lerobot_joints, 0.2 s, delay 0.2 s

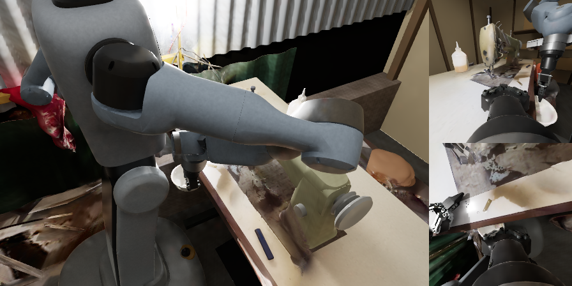R joints -163 -56 73 129 152 29 37, 153 -37 -57, 0 29 -96, -22 -93 -29, 3. L joints 94 -67 -28 -108 -6 -9 49, 285 40 12, 47 -84 -26, -87 -49 0, 0. Camera -67 -675 754, 32 66 -67, 90 -44 0
{"right_j1.pos": -163.2, "right_j2.pos": -55.6, "right_j3.pos": 73.3, "right_j4.pos": 129.1, "right_j5.pos": 152.4, "right_j6.pos": 28.8, "right_j7.pos": 37.3, "right_grip.pos": 3, "left_j1.pos": 94.2, "left_j2.pos": -67.1, "left_j3.pos": -28.2, "left_j4.pos": -108.2, "left_j5.pos": -6.5, "left_j6.pos": -9.1, "left_j7.pos": 48.6, "left_grip.pos": 0}

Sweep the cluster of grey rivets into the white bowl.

{"right_j1.pos": -163.2, "right_j2.pos": -55.4, "right_j3.pos": 73.1, "right_j4.pos": 129.4, "right_j5.pos": 152.1, "right_j6.pos": 28.5, "right_j7.pos": 37.2, "right_grip.pos": 0, "left_j1.pos": 94.0, "left_j2.pos": -67.2, "left_j3.pos": -28.1, "left_j4.pos": -107.6, "left_j5.pos": -6.4, "left_j6.pos": -9.5, "left_j7.pos": 48.8, "left_grip.pos": 0}
